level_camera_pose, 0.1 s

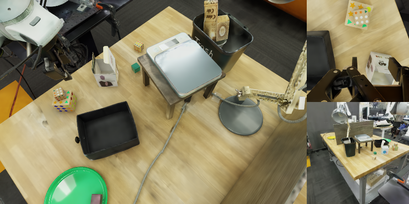R -249 449 333, 8 100 6, -25 -4 97, 54. Camera 618, 0 89 45, 100 0 0
R438612333508600506475496597054

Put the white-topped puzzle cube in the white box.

R424620327501600501464499593054
